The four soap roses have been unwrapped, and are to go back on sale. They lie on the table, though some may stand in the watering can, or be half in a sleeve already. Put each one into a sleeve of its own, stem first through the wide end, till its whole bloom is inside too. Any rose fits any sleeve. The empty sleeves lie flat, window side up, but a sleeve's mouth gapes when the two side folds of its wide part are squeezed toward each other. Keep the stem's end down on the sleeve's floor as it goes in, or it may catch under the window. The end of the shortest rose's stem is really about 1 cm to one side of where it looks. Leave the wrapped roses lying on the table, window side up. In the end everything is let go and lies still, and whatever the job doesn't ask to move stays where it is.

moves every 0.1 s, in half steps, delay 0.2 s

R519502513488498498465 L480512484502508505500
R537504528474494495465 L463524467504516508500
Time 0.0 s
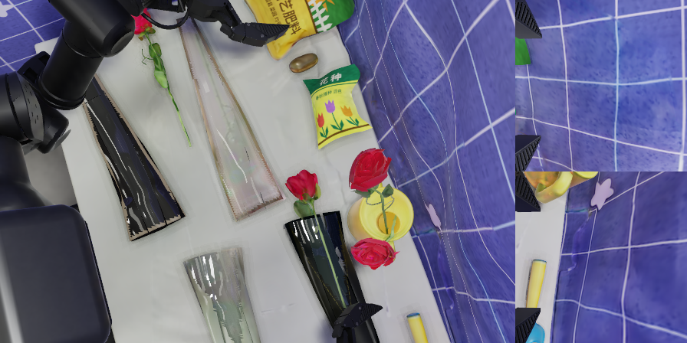C579 R563748229571560537545503411108e456738174 L519715366595529506506501400108e402740321

R551496546460488492468 L439538452507522511500
R556492552452484491481 L425548441509528516500
R549478552450476492494e664422470 L419554437510530519500e390462505
R541476538449474494500 L419552437510530519500e392454504
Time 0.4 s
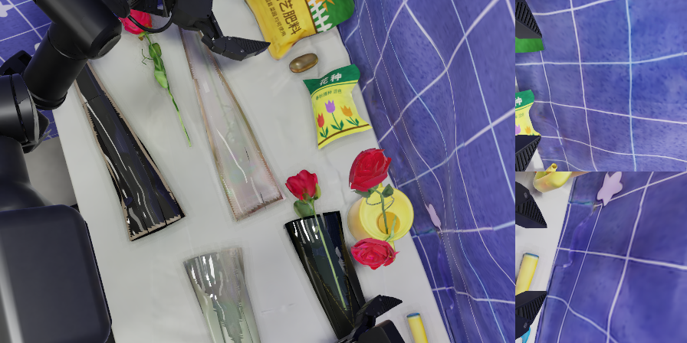C579 R570750234571565527549483414076e470734175 L511720358594534495493504400108e392738321

R532468522444472495500e663366461 L416556438510530519500
R524460517444470495500e648352479 L419554437508532518500
R510452508446468496500e620348490 L418554439508530518500
R498446506451468495500 L420554439510530519500
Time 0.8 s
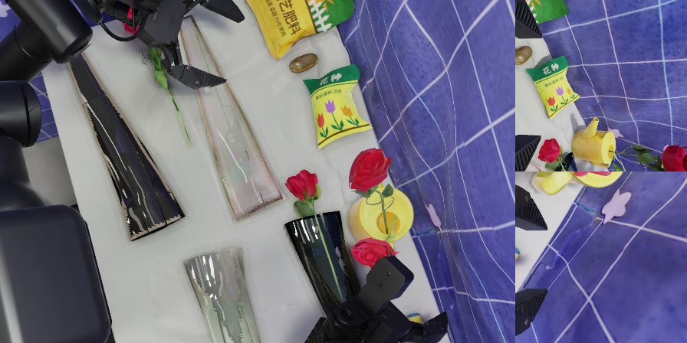C579 R574746243568571517562456435073e498716170 L495730344586546477470508405108e373730320

R482440502455466496500 L419554437510530519500
R471438502455464496500e560342517 L419554435508532518500
R465430498455464495500 L419554435508532518500e440436495
R455428501456464497500 L419554435508530518500e445434499
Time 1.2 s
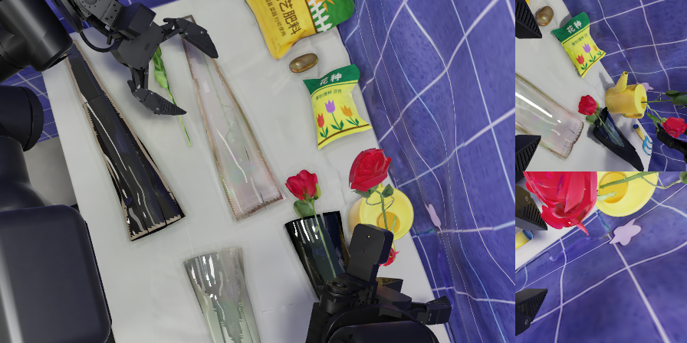C579 R570738245565576509574440470073e516688171 L479741331573558463449510415108e359720318

R445424506461464497500 L416556432508530518500
R437420509461464497500 L417552430507532517500
R429424519463464497500 L417552430507532517500
R426422529463464497500 L419552430507532517500
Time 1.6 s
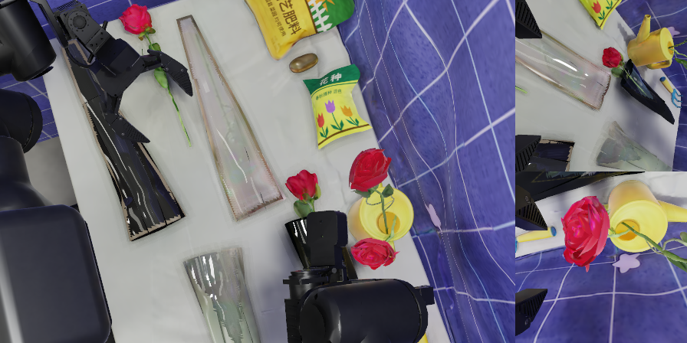C579 R558726245562578503578438508073e521657178 L463751319556568453431509428108e349709317

R430436547467470499500e450368597 L424546432505530517500
R443446564472476496500 L431540439505528515500
R464468566482486498500 L447530451504522512500
R479484558487494500500 L460522462501516509500
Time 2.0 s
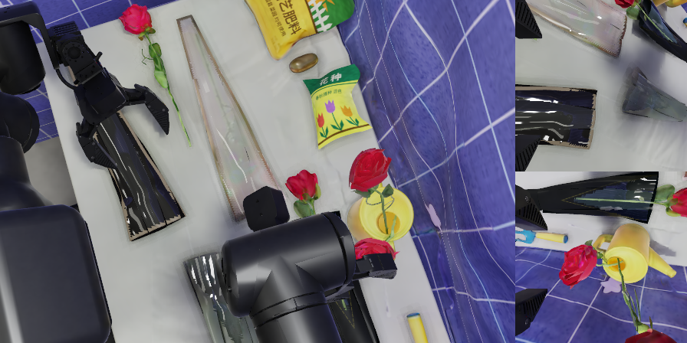C579 R542714252560580497574446539073e515631194 L448761306538576448416504445108e344700318

R493494531494498500500 L480510478501508504500
R500496513 L493502491
hold
hold
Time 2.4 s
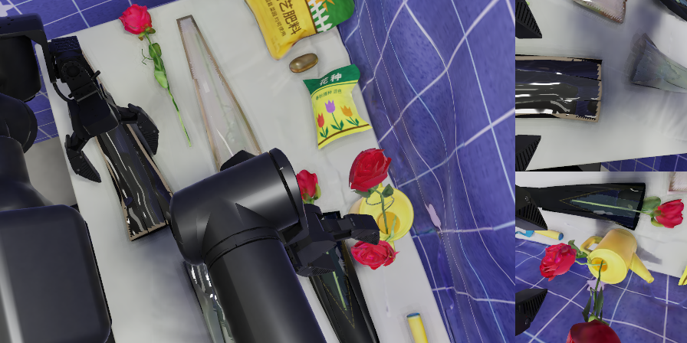C579 R538712262560579494572449547073e509624207 L442765301529579446412500453108e343696319

hold
R511514500 L500512494
R519526500 L503526491498502499500
R525546496 L503538491
R531552496e510516497 L506542494500502500500
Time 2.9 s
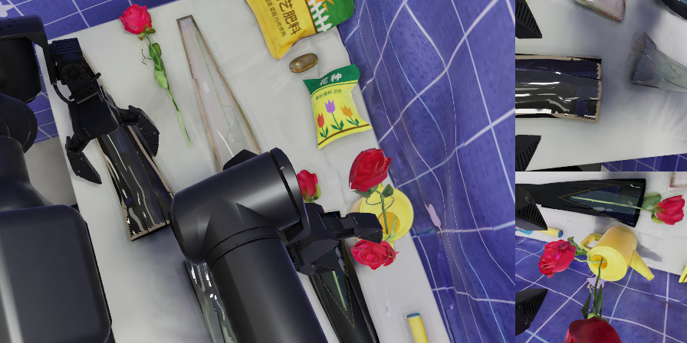C579 R540713262561579494571448547073e510625207 L442766300529579446412500453108e343696320

R528552493e503504499 L504538495
R526538492 L503532499
R519526494 L500524500
R512524496 L502518501
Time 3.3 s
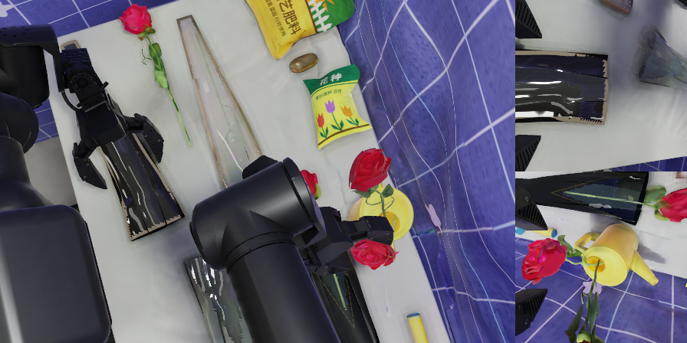C579 R545721262561579494572448547073e512629207 L442774299528579445411500454108e345699322

R505514498e490484503 L502508501
R501508498e488478504
R501496496
R501500498
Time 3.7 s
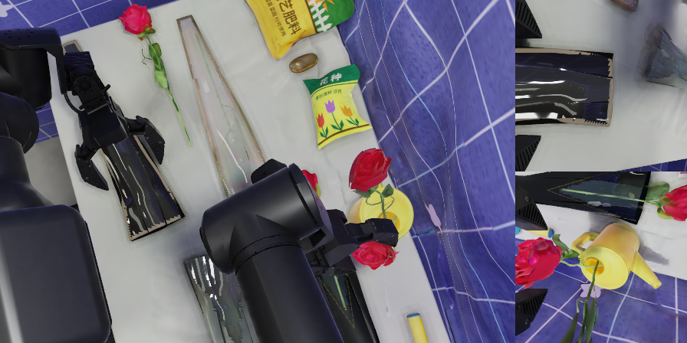C579 R548725261560580494572449547073e512629208 L442777299528579445411500454108e346700322

hold
hold
R497500501499500502491 L502500501500500500491
R497500501499500502491 L500498500500500500491
R499500502500500500482 L500498500500500500482
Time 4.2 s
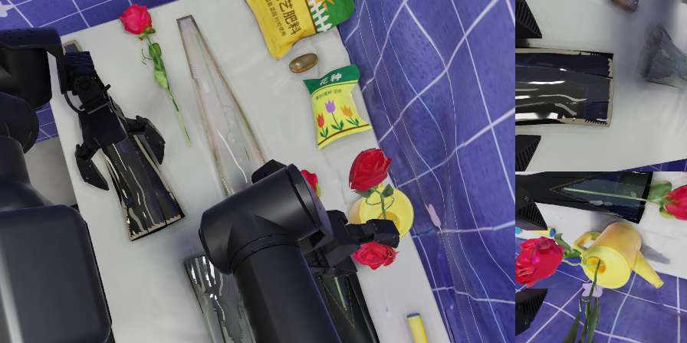C579 R548725261560579494572449547072e511628208 L442777299528579445411500454108e346700322

R502500501500500500482e483474507 L498498499500500500482
R500500500499500502482e478470507 L498496499500500500482
R504494495498500499482 L500494500500500500482
R500500500500500500482 L499494502500500500482
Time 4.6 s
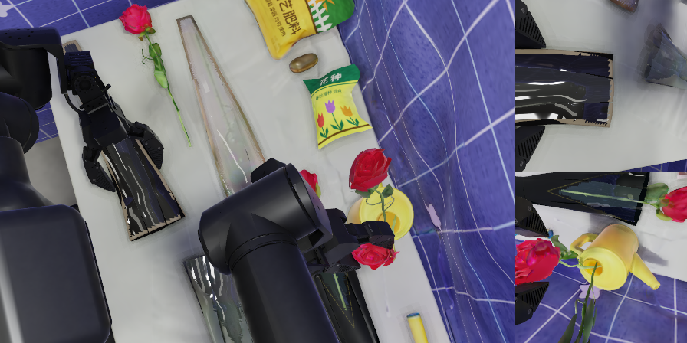C579 R547725262560580494572450547054e510626209 L442776299528579445411500454089e346700323

R497504501502500501482 L499496504500500500482
R496504499499500502482 L496496505500500500482
R496504499499500502485e488486504 L495496507502500501482
R489472490500500500486e481468489 L495498507501498503485
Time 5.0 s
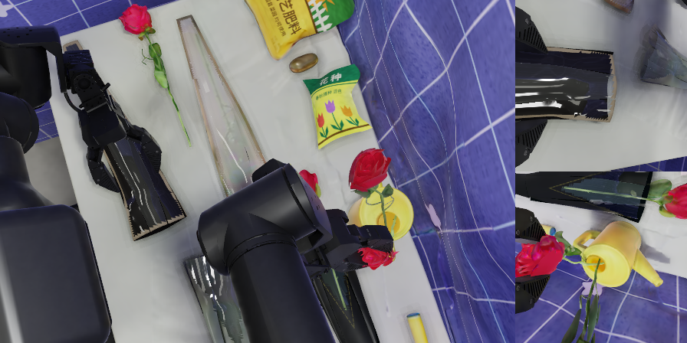C579 R548724261561579494572449547038e509624208 L443775298528578444411500455077e346699322

R482442479500500500487 L497494503499500502492
R479398471501500498491 L497494501500500500495
R474376467503500497491 L499498502500500500495
R472364466503498497491 L500500500500500500495
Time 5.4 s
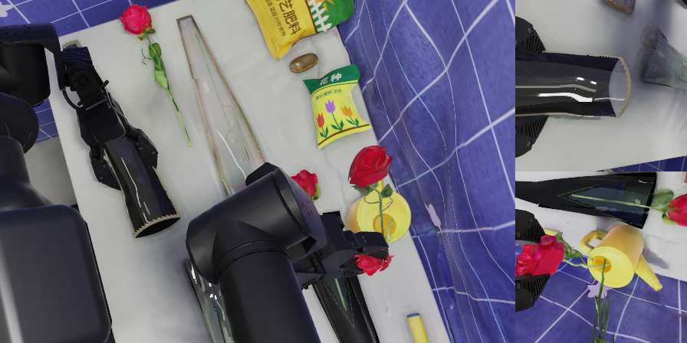C579 R545721259559580493573451547035e506620207 L442774299528579445411500455065e345699322

R472364466e428426423 L500500500500500500505
R481404481500500513490e443448435
R493442489496502528490
R498476489493502544490
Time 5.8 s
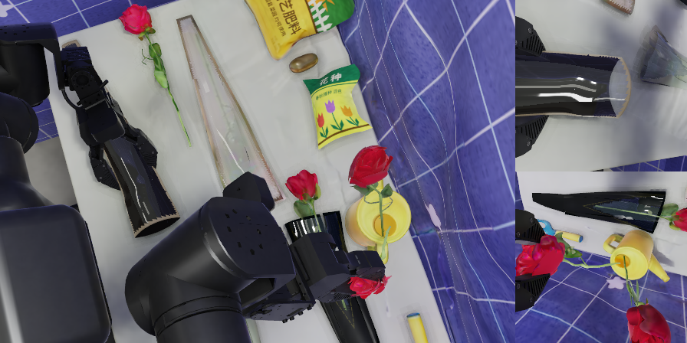C579 R538698251557582492574452548035e497607192 L442774299528579445411500455065e345699322

R499482491491502550490
R503486486491502550490
R503488486493502549490
R501494485495500549490
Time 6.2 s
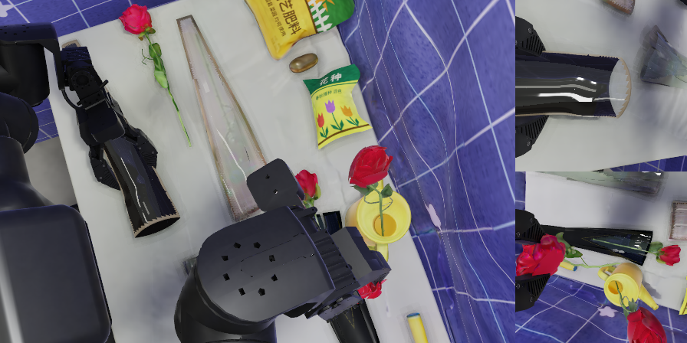C579 R535691249526595487585484550035e494605184 L442774299528579445411500455065e345699322

R498498487495498549490
R495502483496498552490
R493504483496496552490
R492510482499494551490
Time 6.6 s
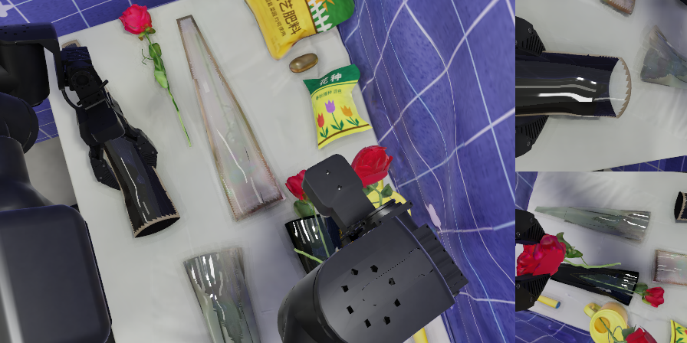C579 R532689246490598482584518552035e499609184 L442774299528579445411500455065e345699322

R485516482499492551490
R478532479503492552490
R470546477505492551490
R461576473507498541490
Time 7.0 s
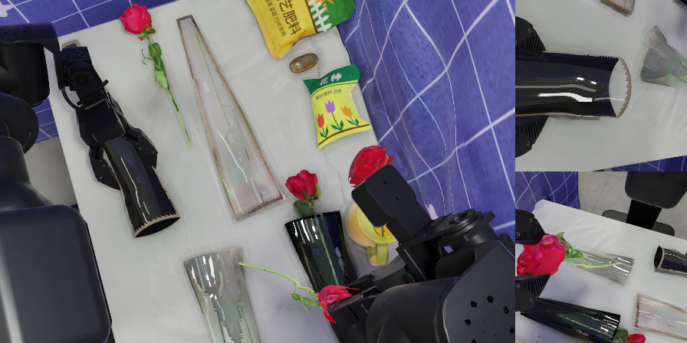C579 R528691243456587479568547556035e507618186 L442774299528579445411500455065e345699322

R453598470508504531490
R439612474512512519490
R438616478514518509490e512534436
R435612479514522503490
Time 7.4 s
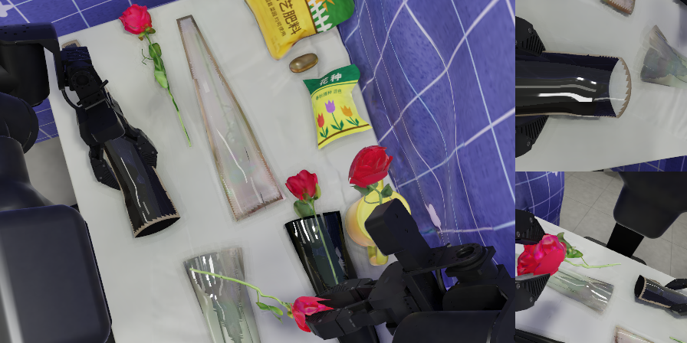C579 R519707239435575485554559560035e512626183 L442774299528579445411500455065e345699322

R436612477513524498490
R438600478511524498490
R442590479511522498490e494550421
R455568484510518497490e494546434
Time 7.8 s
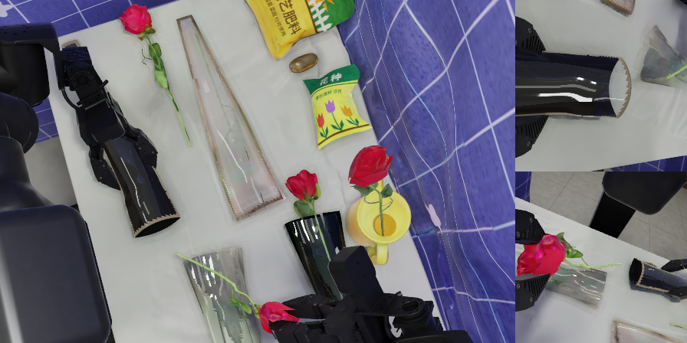C579 R507730236434575503563553556035e513633170 L442774299528579445411500455065e345699322

R465550490507514498490
R485524495505506498490
R493508495
hold
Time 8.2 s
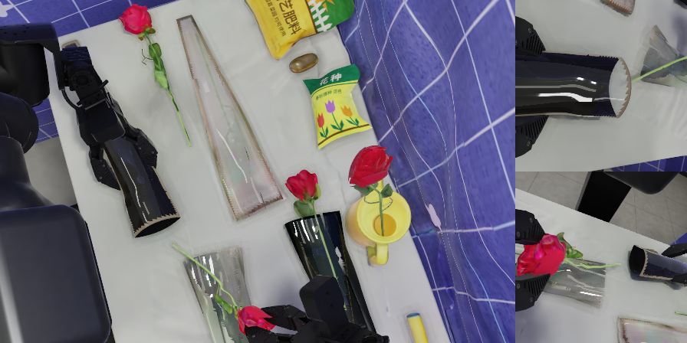C579 R500743233437576515571548552035e512640159 L442774299528579445411500455065e345699322

hold
R504500499
R504500499
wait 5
Re501476522
Re500454542
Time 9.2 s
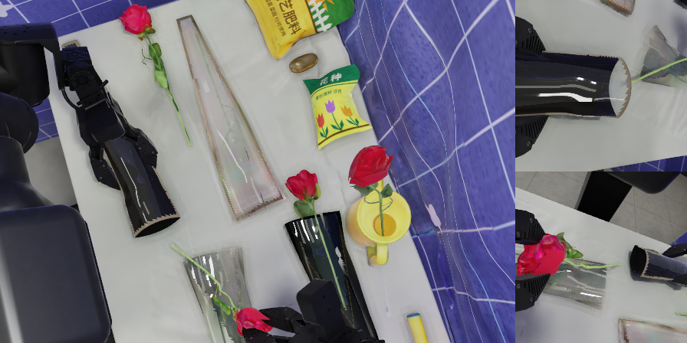C579 R499744233437576516571548552035e512640159 L442774299528579445411500455065e345699322

Re497444554
Re496446558
Re495448560
R504498499
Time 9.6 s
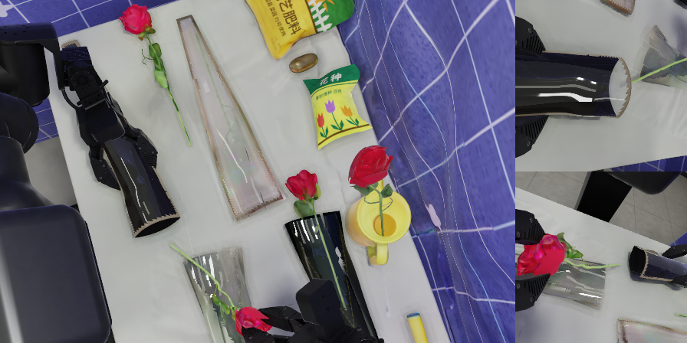C579 R499744233437576516571548552035e512634164 L442774299528579445411500455065e345699322

R506498500
R506498502
R504498501
hold
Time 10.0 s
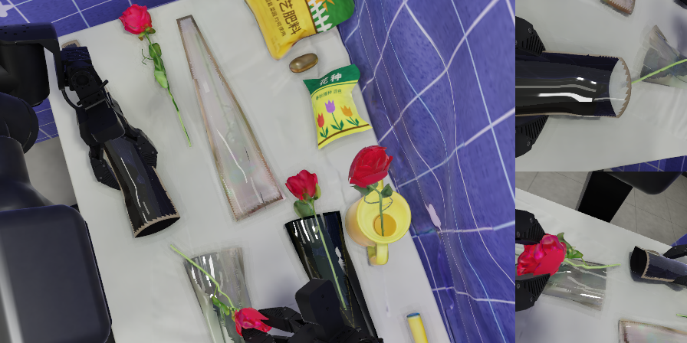C579 R499744233437576515571548552035e511630169 L442774299528579445411500455065e345699322

hold
hold
hold
hold
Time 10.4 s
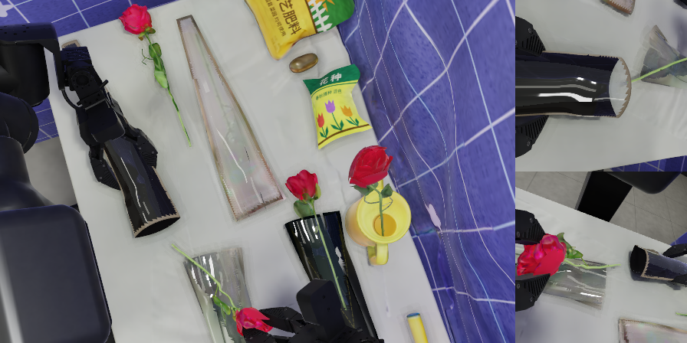C579 R499743233437576516571548552035e511628171 L442774299528579445411500455065e345699322

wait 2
R487492500
R475484498499502502490
R454508526504508508490
R442536556507514511490e526548499
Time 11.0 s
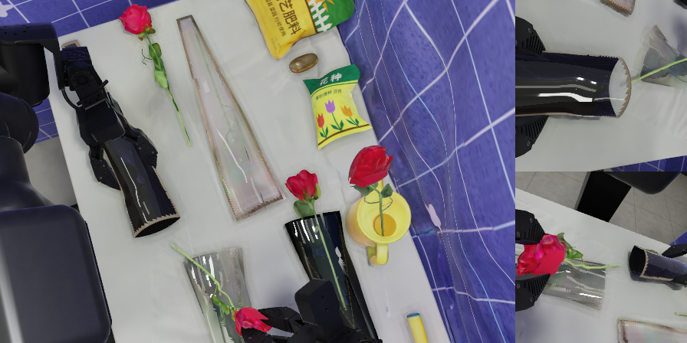C579 R499743233438576516571547552035e511627171 L442774299528579445411500455065e345699322

R424552562510516514490e535566502
R420552563512518515490
R415552554512520515490
R412554549514520516490
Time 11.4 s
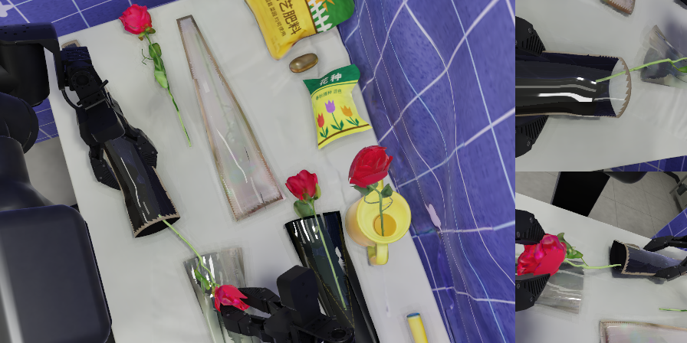C579 R488749244436572528574548546035e514635171 L442774299528579445411500455065e345699322

R410550548519518511490
R410548550524518504490
R414542556530510494490
R420538558533504484490
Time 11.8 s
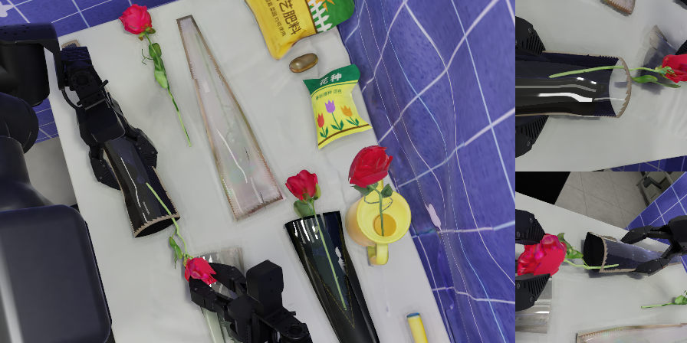C579 R473760255438564546578546541035e519649172 L442774299528579445411500455065e345699322

R430528558530498477490
R435520555527496473490
R448510551524496475490
R452506544521496478490
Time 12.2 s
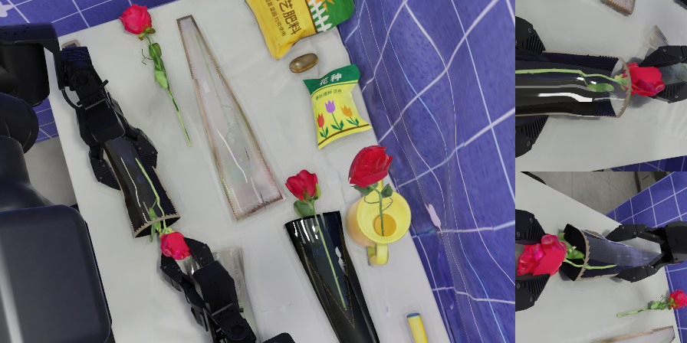C579 R462767268450561561585523546035e522664175 L442774299528579445411500455065e345699322

R463506533515496482490
R468502525511496487490
R481500512506498494490
R488498504
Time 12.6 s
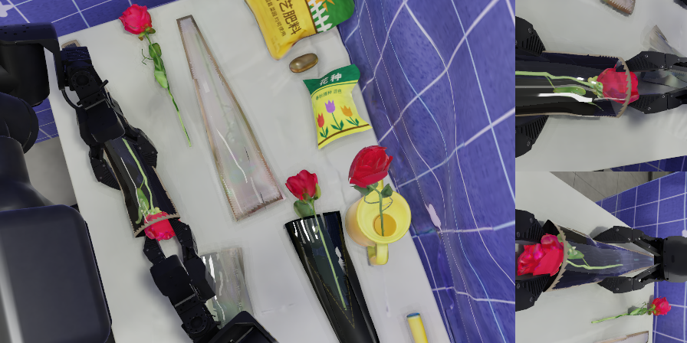C579 R455769276459560569587503549035e523672183 L442774300528579445411500455065e345699322

R493496502
R495496502
R497496503
R497496503
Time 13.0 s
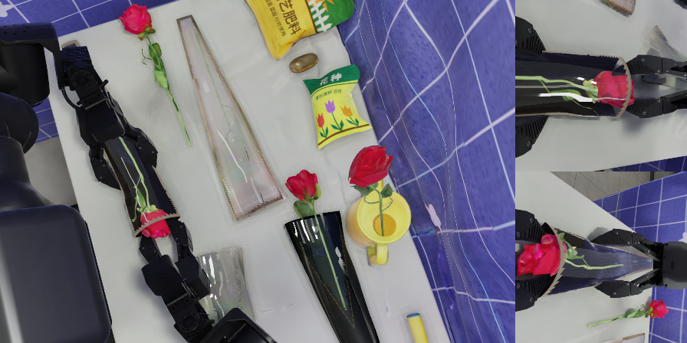C579 R453769277460560569587500550035e523673185 L442774300528579445411500455065e345699322

R497496503
R497498501
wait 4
R500498500500500500514
R500500500500500500513
R500500500500500500511
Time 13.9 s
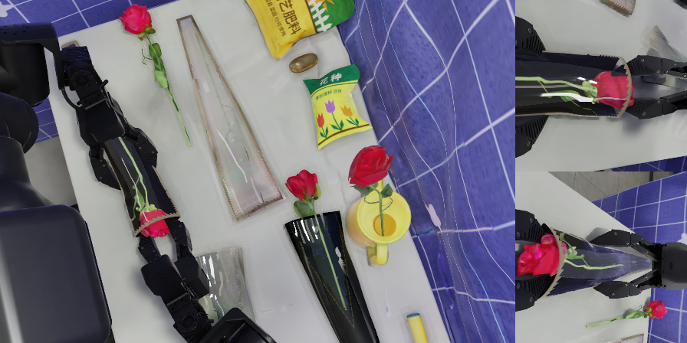C579 R453769277459559569586500550036e523673185 L442774300528579445411500455065e345699322

R504500501501502498505
R504500501
hold
hold
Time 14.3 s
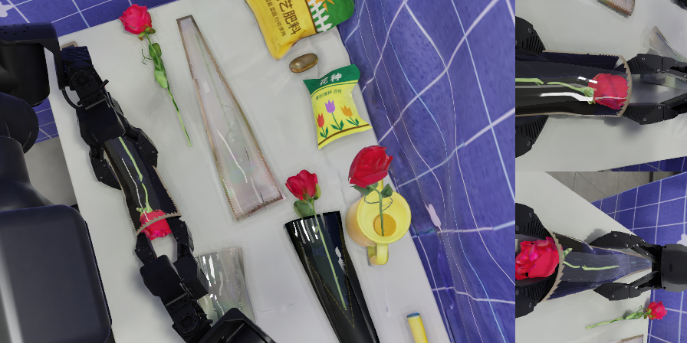C579 R453769277459559569586500550045e523673184 L442774300528579445411500454065e345699322

R509500486507492505500
R517502470514486509500
R525508460515486512500
R521516452513486511500
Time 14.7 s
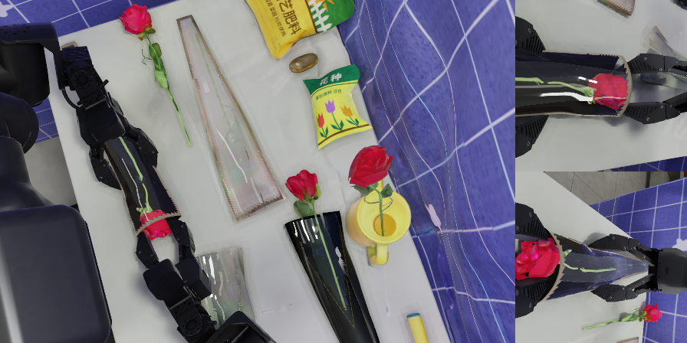C579 R453768276455555570584500554046e522674182 L442774299528579445411500455065e345699322

R512516466506492506500
R504516484
R494506494
R492506493
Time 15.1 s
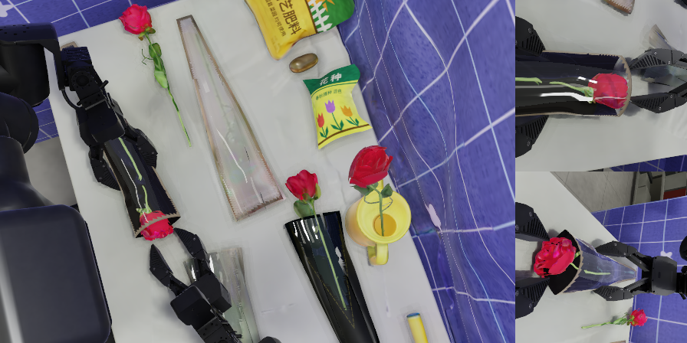C579 R458769270447546571580499560047e521677174 L442774299528579445411499455065e345699322

R492506493
R492506493
R494504494
R497502497
hold
